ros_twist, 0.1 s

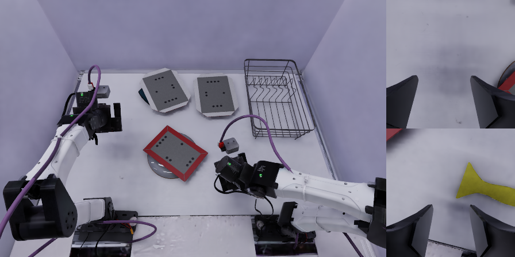R 147 -118 83, 55 16 -82, 36 -93 6, 50. L 318 339 132, 64 6 -77, 9 -100 0, 74. Camera -129 14 855, 52 1 -85, 3 -100 1

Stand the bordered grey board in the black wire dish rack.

right_twist: {linear: {x: -0.018, y: 0.081, z: 0.008}, angular: {x: -0.41, y: -0.37, z: 0.41}}
right_gripper: {position: 0.050}
left_twist: {linear: {x: 0.000, y: 0.000, z: 0.000}, angular: {x: 0.00, y: 0.00, z: 0.00}}
left_gripper: {position: 0.075}
